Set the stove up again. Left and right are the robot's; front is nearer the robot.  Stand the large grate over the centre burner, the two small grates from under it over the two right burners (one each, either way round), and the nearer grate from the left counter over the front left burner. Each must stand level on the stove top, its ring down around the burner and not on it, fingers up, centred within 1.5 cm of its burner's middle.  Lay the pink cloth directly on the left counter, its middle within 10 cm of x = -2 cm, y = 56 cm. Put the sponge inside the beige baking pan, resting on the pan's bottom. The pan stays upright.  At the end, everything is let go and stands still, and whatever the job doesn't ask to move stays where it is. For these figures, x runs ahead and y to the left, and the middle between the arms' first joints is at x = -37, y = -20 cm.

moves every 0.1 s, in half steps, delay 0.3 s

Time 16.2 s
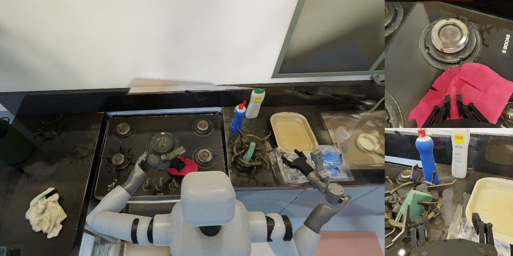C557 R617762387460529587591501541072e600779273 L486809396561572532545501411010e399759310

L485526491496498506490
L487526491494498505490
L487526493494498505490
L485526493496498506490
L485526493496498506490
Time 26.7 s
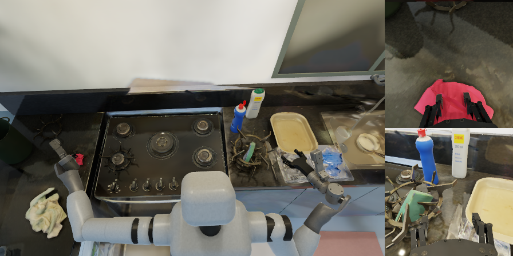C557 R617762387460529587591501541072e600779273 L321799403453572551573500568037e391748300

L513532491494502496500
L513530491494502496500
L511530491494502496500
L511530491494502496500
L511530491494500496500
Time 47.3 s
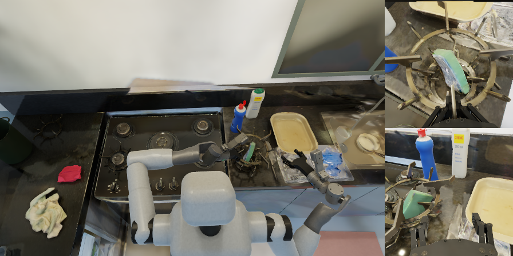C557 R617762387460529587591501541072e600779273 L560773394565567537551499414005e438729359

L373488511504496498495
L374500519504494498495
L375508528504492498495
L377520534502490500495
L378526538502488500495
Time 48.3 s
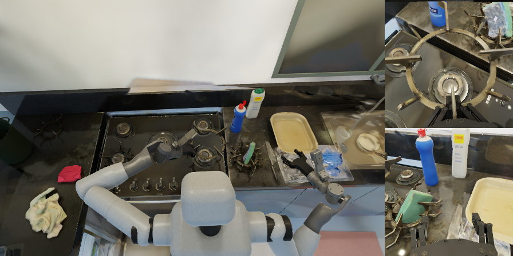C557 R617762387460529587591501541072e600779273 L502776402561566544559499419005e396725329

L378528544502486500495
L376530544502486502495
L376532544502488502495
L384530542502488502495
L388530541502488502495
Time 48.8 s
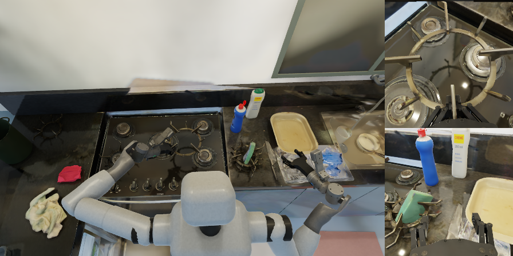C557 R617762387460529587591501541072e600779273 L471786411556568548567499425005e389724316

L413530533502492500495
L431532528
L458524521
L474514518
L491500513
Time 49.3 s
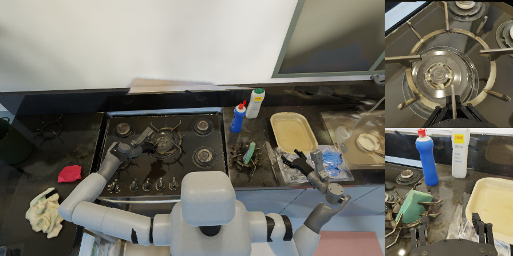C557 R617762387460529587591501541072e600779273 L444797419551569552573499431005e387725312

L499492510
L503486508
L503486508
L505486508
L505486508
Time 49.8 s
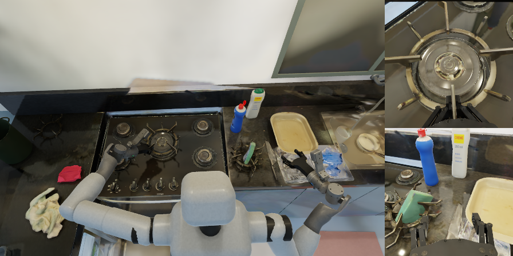C557 R617762387460529587591501541072e600779273 L439802420550569552573498432005e388726313

L503488508
L501490508
L502494504
L500496502
hold
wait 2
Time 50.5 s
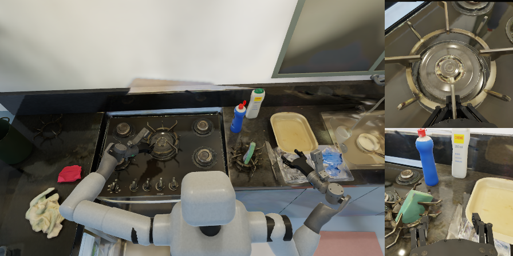C557 R617762387460529587591501541072e600779273 L440800421550568553573499431005e388726313

hold
L496514498
L494530496
L493546493
L497550494
L498540496
L496532496
L496518496
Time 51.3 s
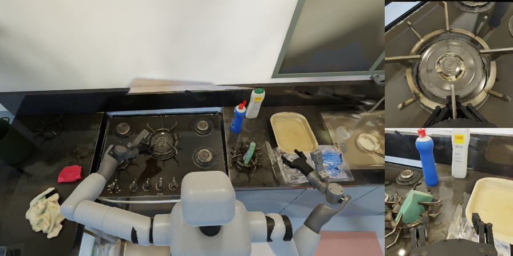C557 R617762387460529587591501541072e600779273 L439804421551568554573500431005e388727314

L498512496
L498508496500500502518
L498508496500500502518
L499510494498500502515
L497510494
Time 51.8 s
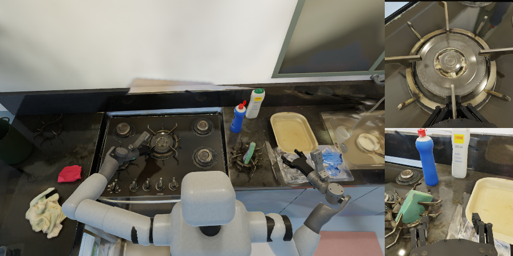C557 R617762387460529587591501541072e600779273 L439808421551568554573500431006e389728315

L499510494
L498508496
L498506496
L500506496
L500504498
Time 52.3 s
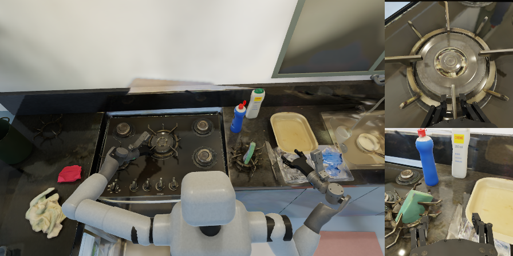C557 R617762387460529587591501541072e600779273 L439808421550568554573501431022e389728315

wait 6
R496498502501496492500 L500478498
R492498505499490484500 L500456498498500500505
R483496509498482472500e562456483 L494412505502500498510
R481494510497476462500e580440479 L487386509504500498508
R479502510494472455500 L475390508
R479498512496472453500 L467406507
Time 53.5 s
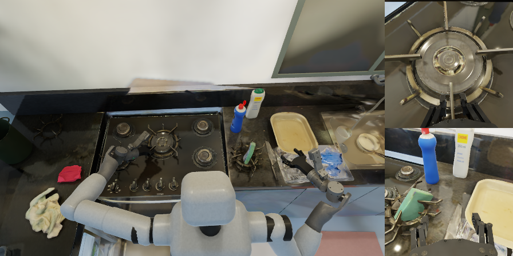C557 R616761387458531585589493546072e604776273 L439804419550570552573499431026e388726313

R477494514498472454500e574424504 L469436507
R475494514498470454500e576412504 L477452508
R475500512496470451495 L488474505
R477498512496470453495 L494484505
R473494512496470453495e554412527 L498490504
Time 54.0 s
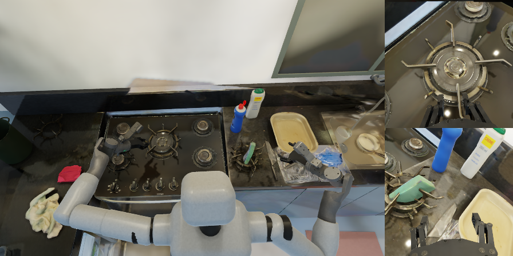C557 R610759391455550574566463565072e622760273 L433785420550569552572500431031e386722308

R475494514498470454500e548406528 L498490504
R475500512498468452500 L498490504
R477500514498470454500 L498494502
R471500512498470456500
R471502512500468454500
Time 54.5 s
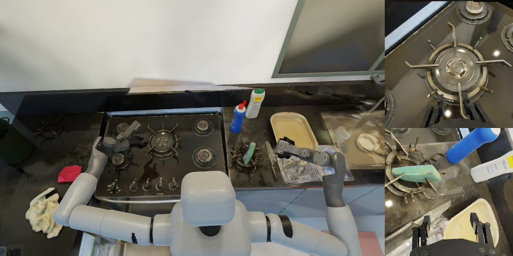C557 R605757395463569562526444579066e636739279 L432783420550568553573500431031e386721307

R471506512500466454495
R471508512500466456495
R471510514500466456500
R469512513500466458500
R469518511500464458500
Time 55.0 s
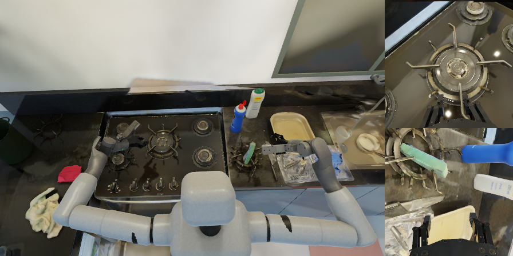C557 R599758398479582554480443579063e641723291 L431782420550568553573500431031e386721307

R469520511502464458500
R465526509501464460495
R465528509501462460495
R465532509499462460495
R463534509499462462500
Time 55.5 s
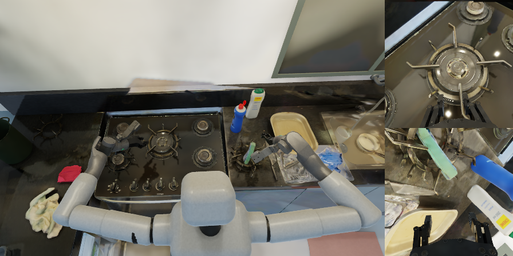C557 R592761402496586551437458565061e640707303 L431782420550568553573500431031e386721307

R465534509501462464500
R467532507501464464500
R473528506499470470500
R478522504498476476500e483496537
R486516503499484484500e492508525
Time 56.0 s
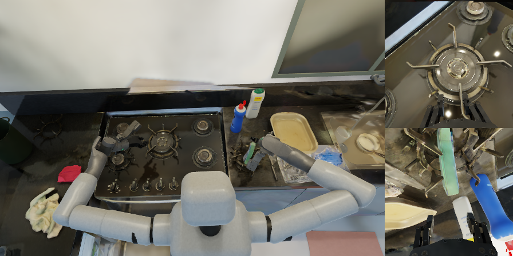C557 R584767406508584554409484538056e634696315 L431782420550568553573500431031e386721307

R486514501499490490500
R492508499498494496500
hold
hold
hold
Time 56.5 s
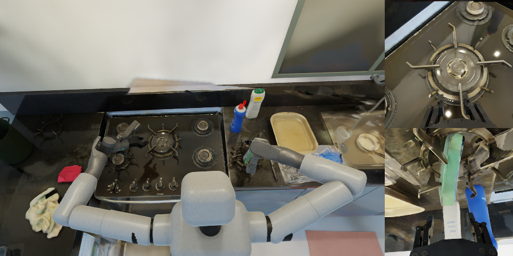C557 R579771407513582556403500523056e630694323 L431782420550568553573500431031e386721307

hold
R506518504
R513536509
R514554505500500500495
R508560501
R502550496e503532512
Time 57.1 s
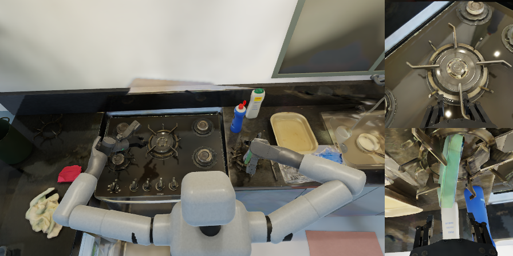C557 R579773408512582556402500522056e630694324 L431782420550568553573500431031e386721307

R502536496e505534510
R500522496
R500510498
hold
hold
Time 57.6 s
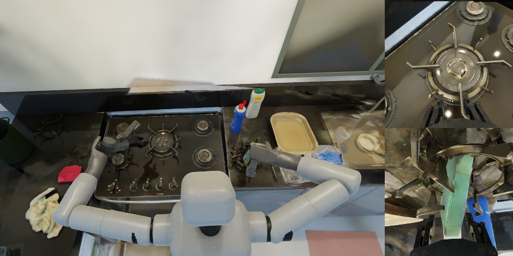C557 R581784409512582556402500521051e631700326 L431782420550568553573500431031e386721307

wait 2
R500500500500500500460
R500500500500500500460
R500500500500500500462
R500500500500500500480
R500500500500500500485
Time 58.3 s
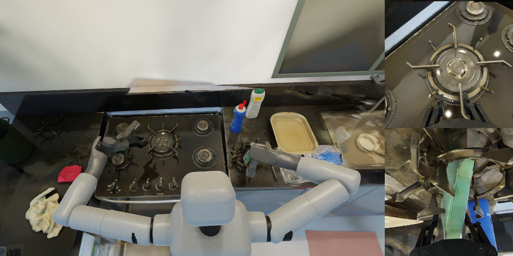C557 R581785409512582556402500522029e631700326 L431782420550568553573500431031e386721307

R500500500500500500485
R500500500500500500485
R500488496
R499476492
R498468496
R500468504
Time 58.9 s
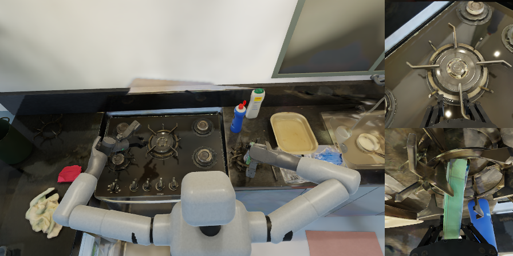C557 R581785409512582556402500522015e631700326 L431782420550568553573500431031e386721307

R501462512
R503458514
R503438512e505500490
R501422506e505496486
R499420506
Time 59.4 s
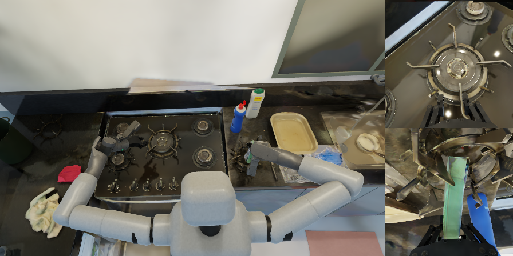C557 R581778408512582555402500522015e632699324 L431782420550568553573500431031e386721307

R499426506
R501444506
R501460506
R502480502
R502492502
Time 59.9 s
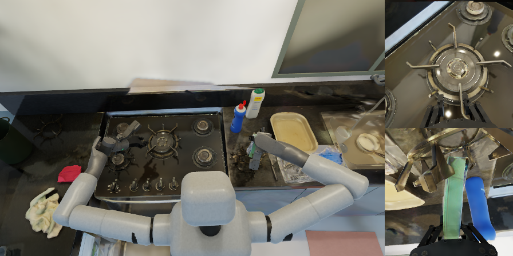C557 R581762409512582555402500522015e632697321 L431782420550568553573500431031e386721307

hold
hold
R514500505501506506490
R527500510503514512490
R552504520504524524490
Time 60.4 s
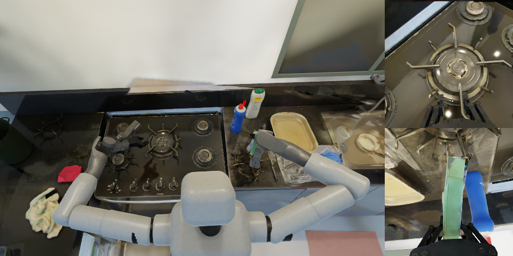C557 R581758410512582556402499522015e633696320 L431782420550568553573500431031e386721307

R568508524505530535490
R582510527507536539490
R584510529507538539490
R588514531507538539490
R590516532507538541490
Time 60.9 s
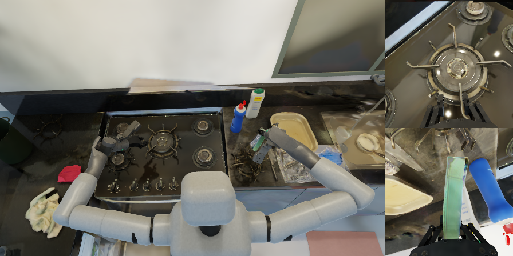C557 R592759414506581558410479538015e636702314 L431782420550568553573500431031e386721307

R594522532507540541490
R595524534507540539490
R598532532507538539490
R602534533507538539490
R608542533505538539490
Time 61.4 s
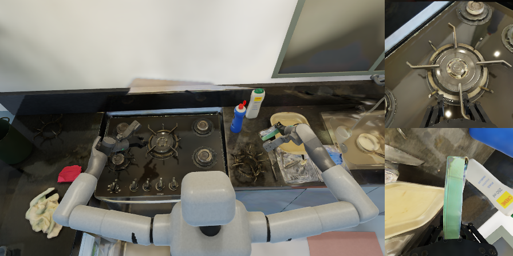C557 R613762423496577563441447561015e640709306 L431782420550568553573500431031e386721307

R607544535507538539490
R604554533505534533490
R600564530502530528490
R576568522499516516490
R559570513498506502490
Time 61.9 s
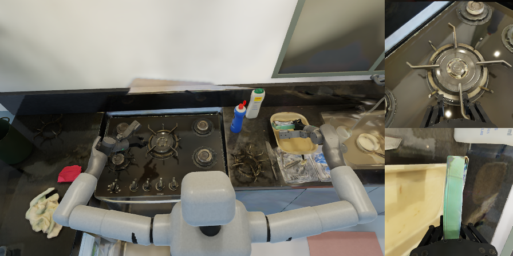C557 R638770433491570571486428568015e639711307 L431782420550568553573500431031e386721307

R534556507
R522540504
R510520501e492492519
R504508498e495490510
hold
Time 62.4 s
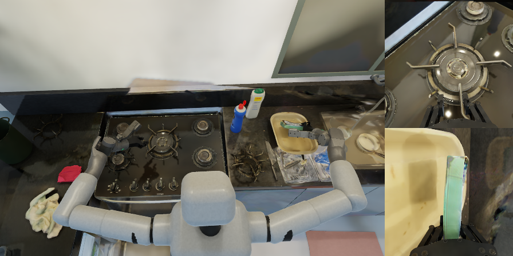C557 R653783438492568573501427568015e636711317 L431782420550568553573500431031e386721307

hold
hold
hold
R500512502
R500524500
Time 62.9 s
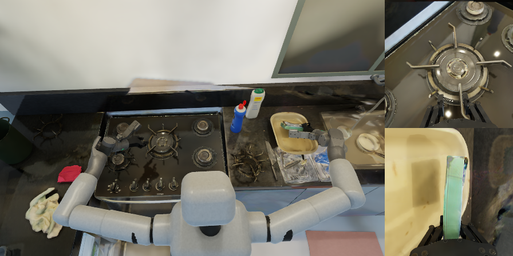C557 R654785438492568572501427569015e636710320 L431782420550568553573500431031e386721307

R500536496
R500536496
R500528498
R500522498
R500512498e495492510
R500506496e495490508
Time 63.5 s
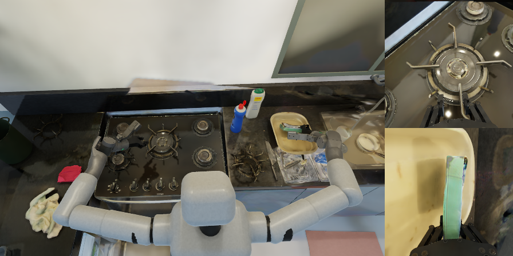C557 R654790439492568573501427568015e635711322 L431782420550568553573500431031e386721307

R500500500500500500538
R498500502500500500538
R498502500500500500530
R500502498500500500510
hold
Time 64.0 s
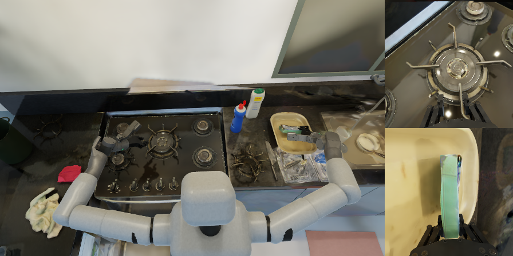C557 R654792438492568573501427569032e634711323 L431782420550568553573500431031e386721307

hold
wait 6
R501484484 L522500496498502500500
R505470468 L543500490498506502500
R509446461 L582498479498512504500
R509430461 L607498473498516504500
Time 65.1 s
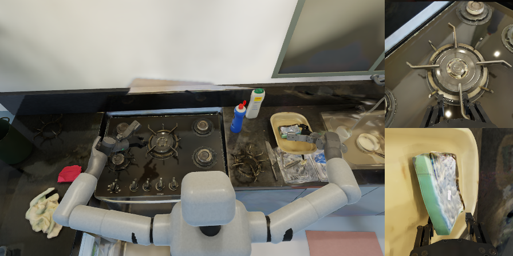C557 R654792438492568572501427569051e634711322 L432782420550568553573500431031e386721308

R518420479 L627496467496520504500
R522414498 L629496467496518506500
R520432506 L633494465496520506500
R518452505 L634496463496520504500
R508476503 L631496465496520504500
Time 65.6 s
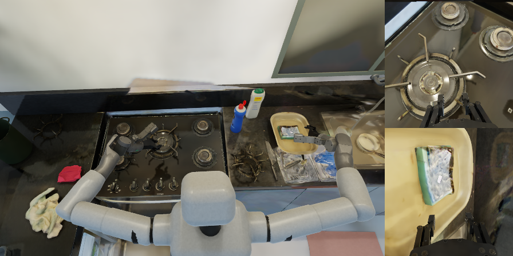C557 R657779429492569572501428570051e639710309 L455783414553572545565500424031e388722313

R504488502 L631496465496520506500
R502496500 L633496465498520506500
L631496465498520506500
R502496500 L630498463496518506500
R502496502 L631496465496518506500
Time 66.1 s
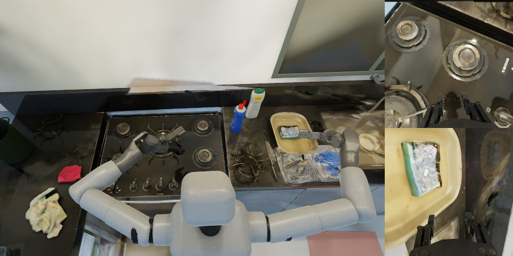C557 R659772429492568573501427569051e639709308 L488782405555576533552499414031e395723329

L629496467496518506500
L629496467496518506500
L629496467496518504500e601472567
L627498469496518504500e607462559
L615502474497518508500
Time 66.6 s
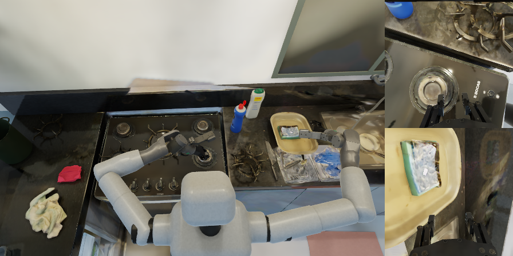C557 R660771429492568573501427569051e639709308 L520782396555581520537498407031e413724348

L613500473497516508500
L594500476498514506500
L578500480498510504500e581466515
L551502490498506504500e558462507
L535502495
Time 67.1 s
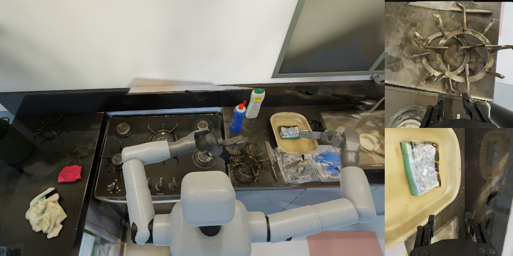C557 R660771429492568573501427568051e639709308 L551781387554584509522495403031e439719361

L514502501
L504502500
hold
hold
hold
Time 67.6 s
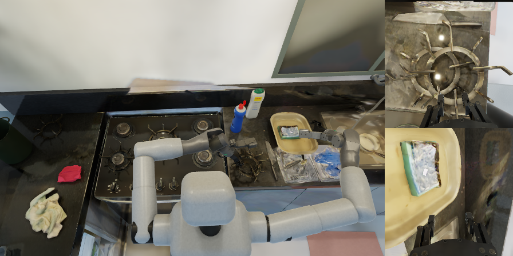C557 R660771429492568573501427569051e639709308 L561781385553585505518494402031e451714363

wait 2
L497512492498502504500
L494524481496502506500
L495536486496502504500
L497544490e506500501
L498536496e506494501
L496524500
L500512500
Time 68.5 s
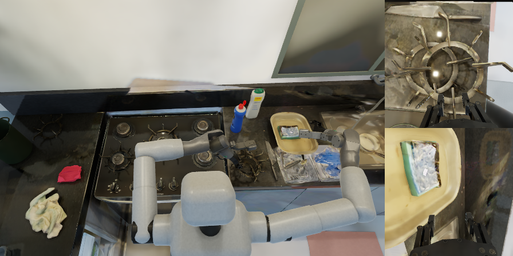C557 R660771429492568573501427569051e639709308 L561786383551586503518493402031e452715363

L500506500
hold
hold
hold
L500500498500500500468
